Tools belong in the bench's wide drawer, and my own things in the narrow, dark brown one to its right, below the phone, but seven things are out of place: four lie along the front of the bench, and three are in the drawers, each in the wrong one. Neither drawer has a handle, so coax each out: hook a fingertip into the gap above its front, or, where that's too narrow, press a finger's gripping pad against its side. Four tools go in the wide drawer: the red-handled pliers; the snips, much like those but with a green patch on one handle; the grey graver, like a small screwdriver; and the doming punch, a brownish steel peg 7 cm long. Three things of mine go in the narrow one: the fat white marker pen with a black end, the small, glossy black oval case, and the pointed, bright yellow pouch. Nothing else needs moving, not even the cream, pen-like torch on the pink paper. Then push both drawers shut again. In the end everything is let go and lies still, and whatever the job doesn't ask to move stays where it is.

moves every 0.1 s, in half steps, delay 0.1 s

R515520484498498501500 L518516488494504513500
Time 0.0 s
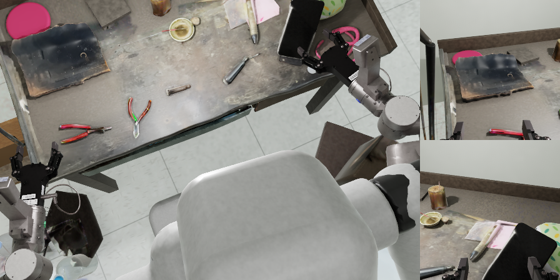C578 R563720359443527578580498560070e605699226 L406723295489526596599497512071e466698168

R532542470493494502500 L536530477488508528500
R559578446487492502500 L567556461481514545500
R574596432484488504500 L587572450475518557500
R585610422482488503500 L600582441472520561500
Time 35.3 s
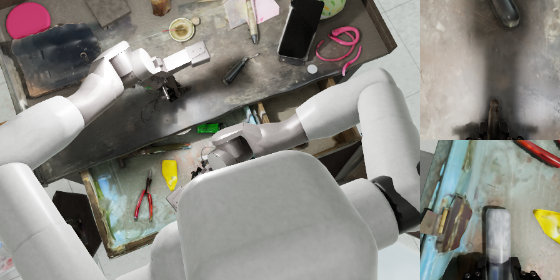C578 R496784276473594479438500578028e585692315 L482762342532594513539500408014e421658274

R501464498 L499476502
R498430501 L499458502
R496406507 L499446502
R492414506 L499450502
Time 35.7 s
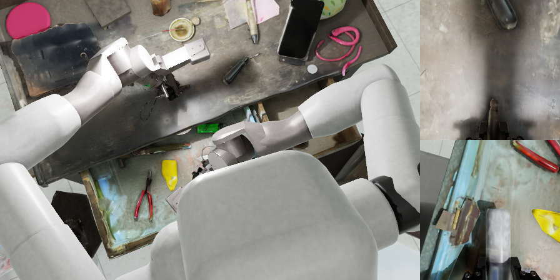C578 R497775275474594478438501578028e586690316 L482757341532594513539499408014e420656274

R494438507 L501460504
R496468505 L502480501
R496488505 L499490502
R499496504
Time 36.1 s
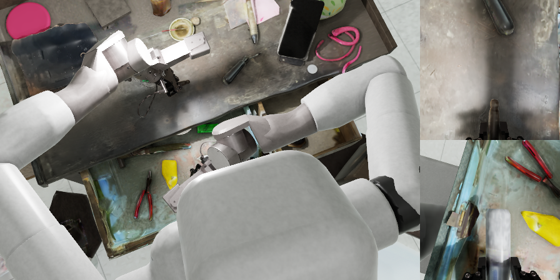C578 R496765275473594479438500578028e587686319 L482751342532594513539500408014e418652273

R499498504
R499498504
R499498504
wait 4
R521496514500504500490 L494502486500496500490
R540494528500508500490 L487504471500494500490
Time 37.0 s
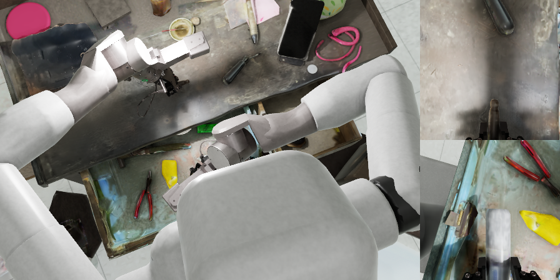C578 R497764276473594479438500579028e589685319 L481751341532594513539500408014e417652272

R573490556500516500490 L473508442500488500490
R597486576500520500490 L462512421500482500490
R613486591502524501490 L457514402498480499490
R614484589502524501490 L457514396499480498490
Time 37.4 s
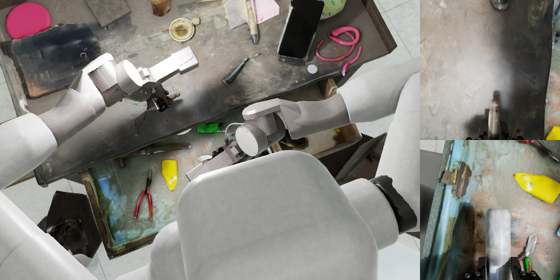C578 R512762288470594481447500585028e606677316 L475752330529594517549501413014e408653262

R616490587501526498490 L455514394499480498490e443528394
R618494590501526498490 L454516393498478499490e450526390
R619498592501524498490 L455516394498478499490
R621500593501526498490 L455514394499478498490
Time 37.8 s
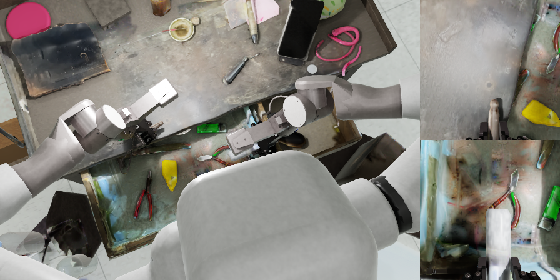C578 R534760304467593486462500592028e627662305 L465754310526594522562501421014e398657242

R619502592502526499490 L455524396499480498490
R621502593503526497490 L457534396498480499490
R616506587501524496490 L459550403498480499490
R609510585501522498490 L464560409496482499490
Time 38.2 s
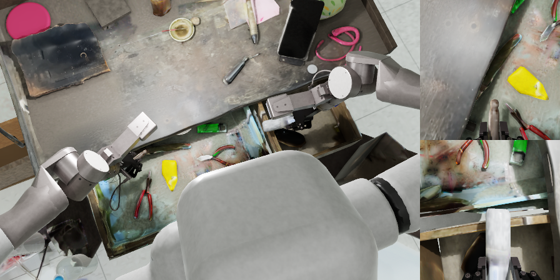C578 R557760322466594492478500597028e636652295 L455759292523594526573501431014e393657222

R579540560501516498490 L470572425496486499490
R550568537502510499490 L479578444498490499490e505524474
R520594504 L487580465498494501490e506536500
R510606495 L495576480
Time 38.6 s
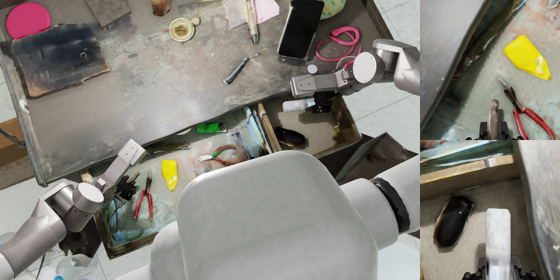C578 R570769334465594497487498599028e636652294 L449772280521594528578501438014e394659214

R501592488e475560522 L502558494
R503576488e480554511 L499544496
R502552486 L499530496
R503532488 L499520496
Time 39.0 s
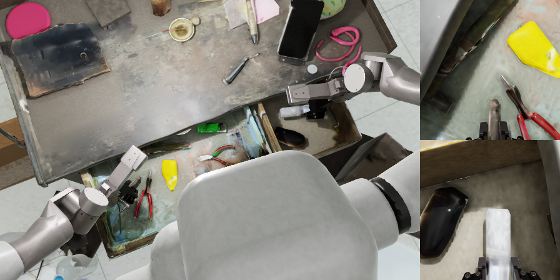C578 R571785334466594497488499599028e632661299 L449782279521594527579500439014e395664217

R499512498498500499514 L501510496500500500514
R501506496498500499514 L501506496500500500514
R501504496500500500512 L501504496500500500512
L501504496
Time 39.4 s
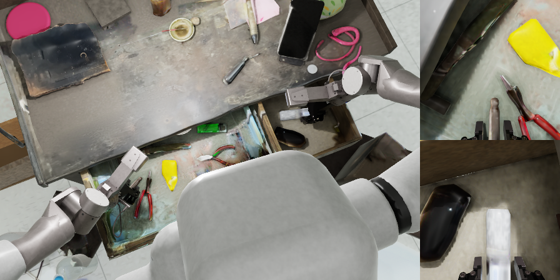C578 R571787333466594496488500599039e631663299 L449784279521594528579500439026e395665218

R501502496 L501504496
R501502496 L501504496
R501502496
hold
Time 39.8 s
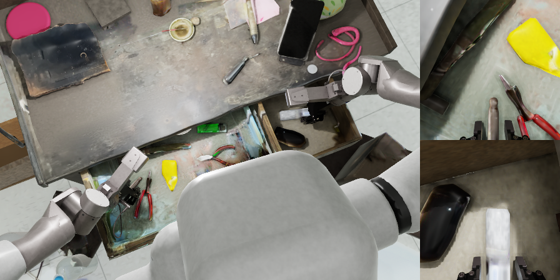C578 R571787333466594496488500599040e631663299 L449784278521594527579500439027e395665218

hold
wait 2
R500476500 L500476500
R500450500 L501452498
R498404508 L505426481512490493500
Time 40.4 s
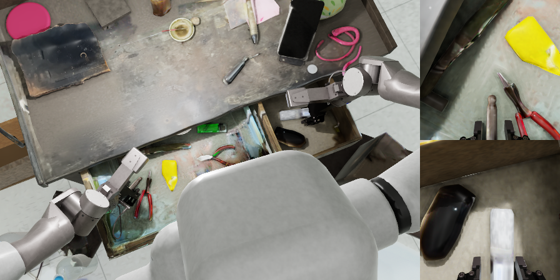C578 R571785332466594495487501599040e633661298 L449782277521594527579500439027e395664215

R495370511 L510412463522478488500
R468370524504488501500 L517428418532462482500
R443386534504478501500 L527448389541450480500
R400416551503464503500 L532474351528442483500
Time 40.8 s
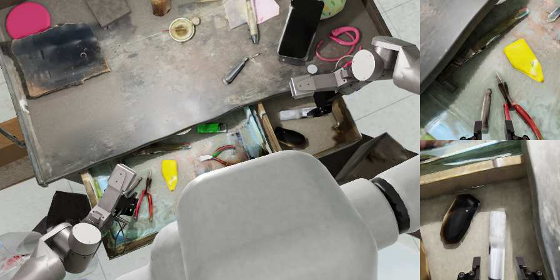C578 R569763333467594492482502598040e636653295 L451766271520583552590506456027e395655200

R378440563503454503500 L539486341516440486500
R360452566503450505507 L542506346498442491500
R360452568503450505507e401570590 L545526349484444491500
R362454567503450503506e384556592 L541560387484458491500e535604493
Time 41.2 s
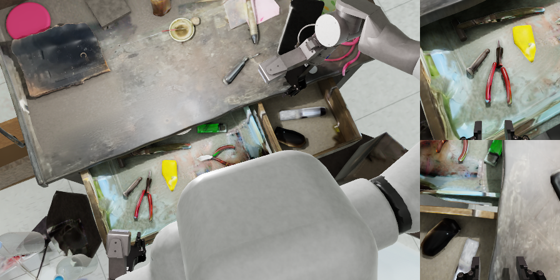C578 R547752343472594482451502587044e625661307 L455763243497575566600504500027e398662197

R361456564503452505500 L535592414482470491500e544592477
R392464550501464502500 L511586447487478496500
R423472538502474501500 L510564474495488496500
R463486521502488501500e457484527 L503534490
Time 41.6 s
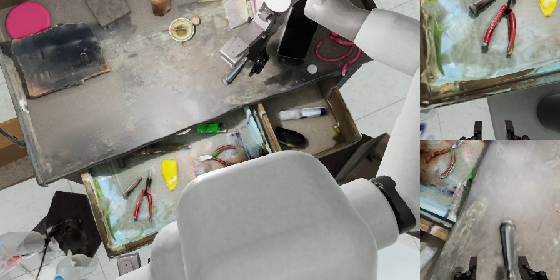C578 R524745353477594474427500568047e604668322 L460778228489582556598500520027e404679196

R485492510e486484513 L500510500e505504491
R502498507 Le501496490
R501498504
R499496502
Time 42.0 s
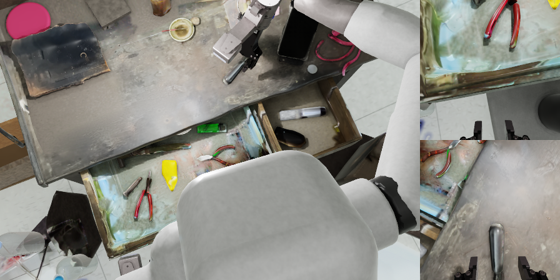C578 R521744354477594474425500566047e600667325 L460781227488582556598500521027e406681196

R499498502
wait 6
R499514498500502500500
R497530497500506500500
R496558493499508498500
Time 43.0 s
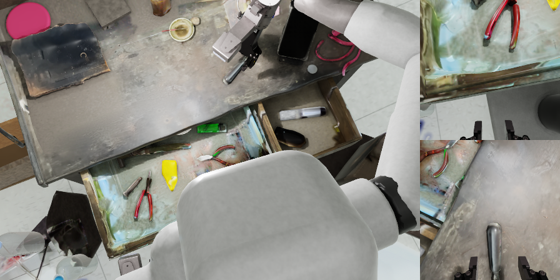C578 R520745355476594475426499567047e600667325 L460781227488582556598500521027e406681196

R495576490499508498500e484510504
R499570489e484504506
R505554495
R500532500
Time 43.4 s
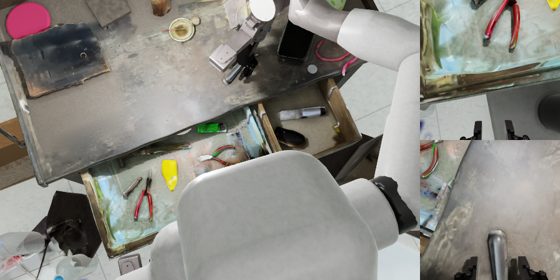C578 R519758354476594476429500570047e597669325 L460781227488582556598500521027e406681195

R499522496
R499512496498498499460
R499506496498498499460e497494503
R501504496500500500470e499492504
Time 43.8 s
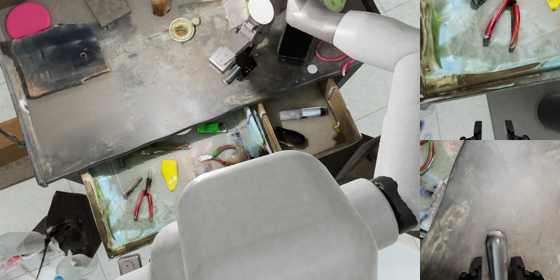C578 R519761354476594475429500570029e596670325 L460781227488582556598500521027e406681195

R500502500500500500486
R501502498500500500486
R501502498500500500486
R501478498
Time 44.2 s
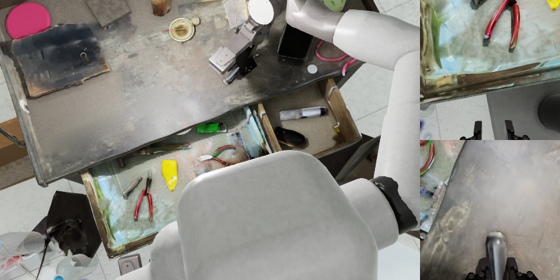C578 R519761354476594475429500570021e596669325 L460781227488582556598500521027e406681195

R501456498
R497440503
R496438505
R497460503
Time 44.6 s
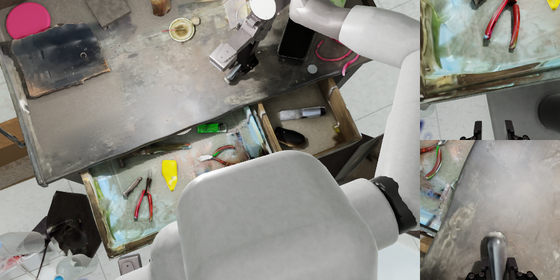C578 R520754353476594475429501570021e598666326 L460781227488582556598500521027e406681195

R496484505e500482506
Re496486505
R501498502
R498496501
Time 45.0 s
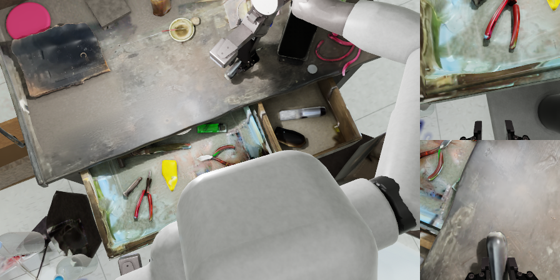C578 R520751354476594475429500570021e599663326 L460781227488582556598500521027e406681195

R498498501
R498498501
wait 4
R496504476500504500490
R493508450500508500490
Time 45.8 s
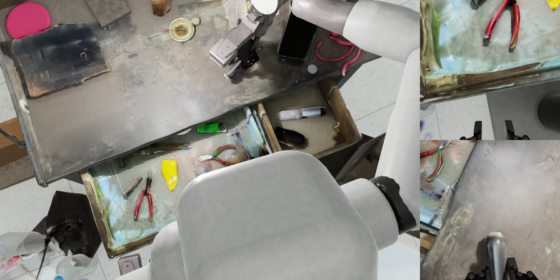C578 R519750353475594476429500571021e600663326 L460781227488582556598500521027e406681195

R490518404498512499490
R487524370498518499490
R485528348496518499490
R486528346496520499490
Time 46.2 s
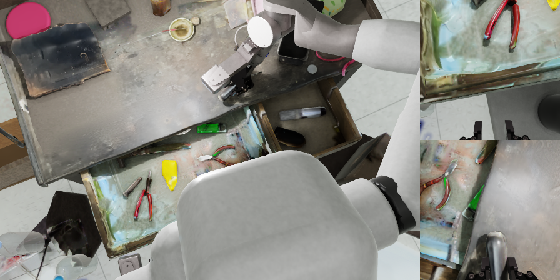C578 R516753335473594480438499579021e606665322 L460781227488582556598500521027e406681195

R485536348496520499490
R485544348496518499490
R487556351496518499490
R485562350496516501490e493588452
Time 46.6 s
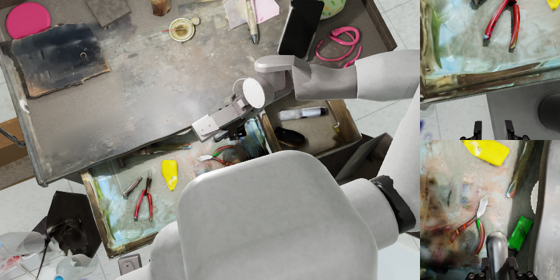C578 R512761309470594486452498588021e608674317 L460781227488582556598500521027e406681195

R488574368494514500490e489592443
R490584383494514500490
R496580426496510499490
R501570452494504498490
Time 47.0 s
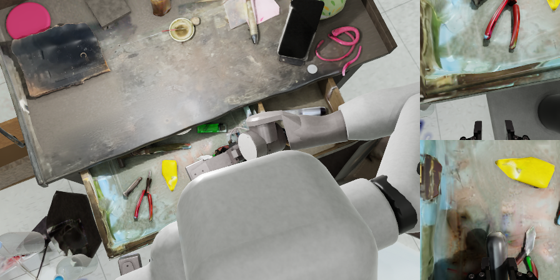C578 R509775286468594488461498592021e606689308 L460781227488582556598500521027e406681195

R502548484
R505530491
R503512497501500498514
R503506497501500498514
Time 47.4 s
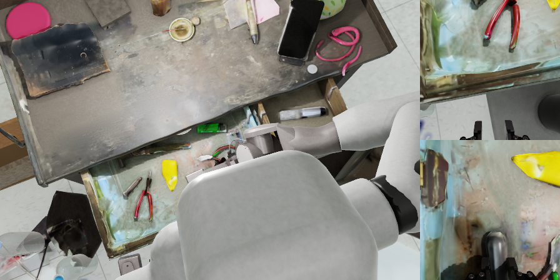C578 R509783283468594487463500593021e604693305 L460781227488582556598500521027e406681195

R501502496500500500512
hold
hold
hold
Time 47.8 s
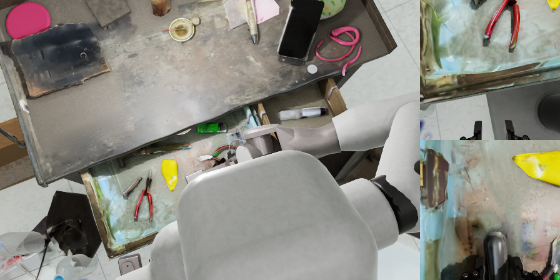C578 R509784283468594487463500593033e604693305 L460781227488582556598500521027e406681195

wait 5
R498482501500498500500
R493466502501494498500
R471450513503478497505
R450444521505462495505
R424448534512446493512
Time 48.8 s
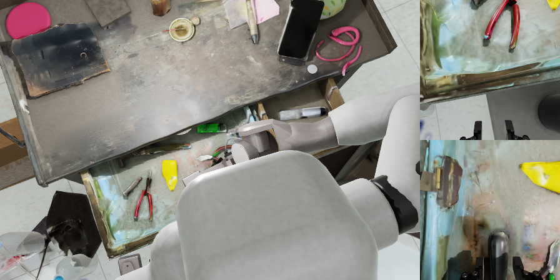C578 R507777282473595483453502588035e599691310 L460781227488582556598500521027e406681195

R413458542513436491510
R406460544513432491515
R411462549515432490511
R413464544515434490511
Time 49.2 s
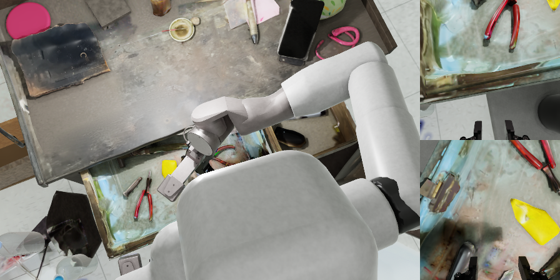C578 R491769287488597479419503558050e573680324 L460781227488582556598500521027e406681195

R415466542515438492507
R434474533510454493500
R454480524508468494500
R477490514505486497500
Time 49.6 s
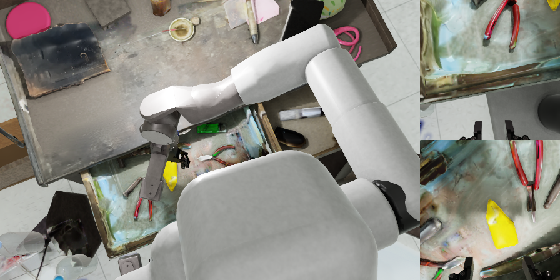C578 R478764293501599483403505523058e550670325 L460781227488582556598500521027e406681195

R490496507
R499500504
hold
hold
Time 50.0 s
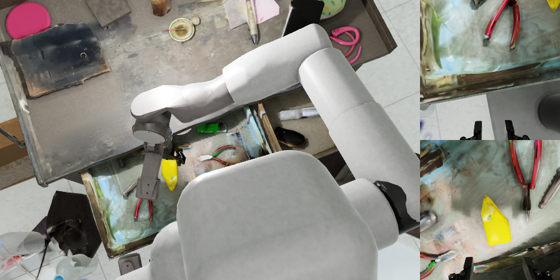C578 R476763294502599485402505520058e546669324 L460781227488582556598500521027e406681195

hold
R498514499502490501500
R499530498500482500500
R500562492500474500500
R499584487500470500500
R504584487499480498500
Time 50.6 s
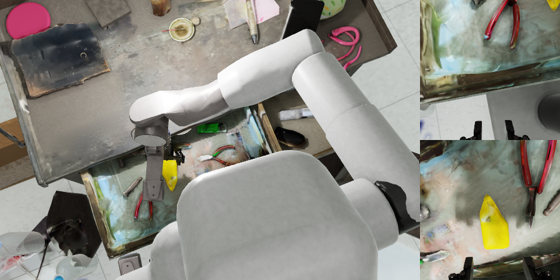C578 R475771294503599486400504505058e543671322 L460781227488582556598500521027e406681195

R503572490499490498500
R504548495
R504532493
R501516496
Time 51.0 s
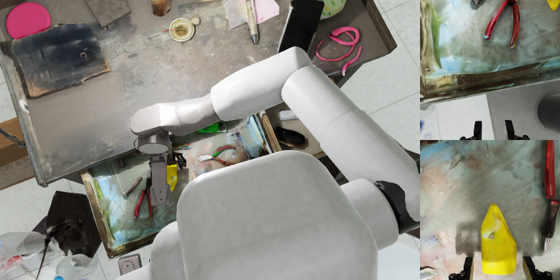C578 R475783293505599487400505498058e540677317 L460781227488582556598500521027e406681195

R501510496
R499504496500500500471e505514495
R501504496500500500471e505514495
R502502492498502499480
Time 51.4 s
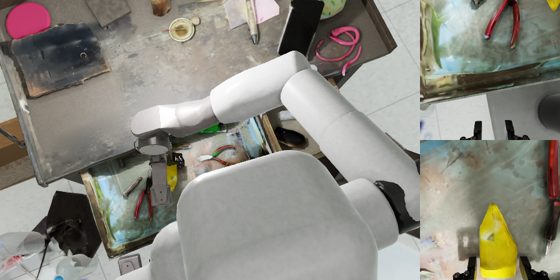C578 R475785293505599487400505497045e540678316 L460781227488582556598500521027e406681195

R502502494498500499490
R503502497498500499490
R503502497498500499490
R503478497
R503454497
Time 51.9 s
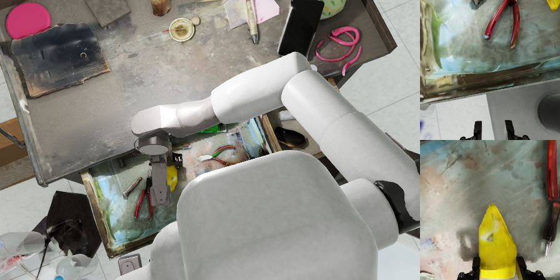C578 R475785292506599486400505498040e540678317 L460781227488582556598500521027e406681195

R495436503
R491434508
R494460507
R494484507
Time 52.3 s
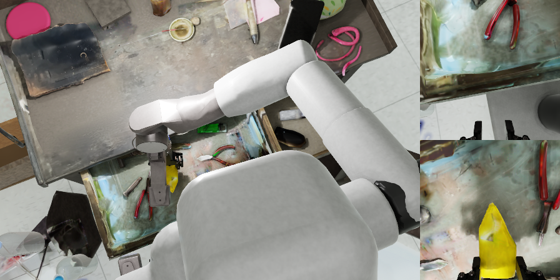C578 R476775292506599486400506498040e542674320 L460781227488582556598500521027e406681195

R499496504
R499498504
R497498503
R496496505
R497498503
hold
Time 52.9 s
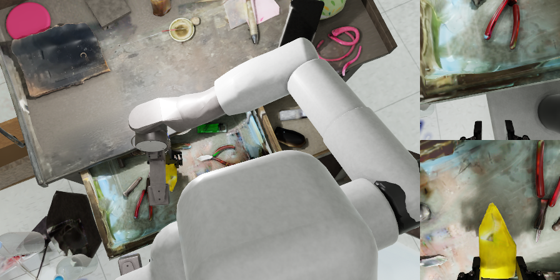C578 R475774292506599486400505498040e543673321 L460781227488582556598500521027e406681195

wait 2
R521494506500512500490
R540488512500522500490
R581478523500542500490
R609472527500556500490
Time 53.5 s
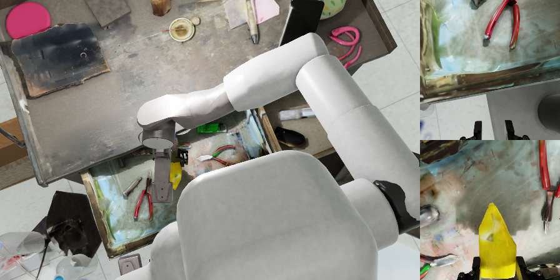C578 R481772294504599486401505510040e550673323 L460781227488582556598500521027e406681195

R630470533498564499490
R630468531498566501490
R633470530499566502490
R634472526498566499490
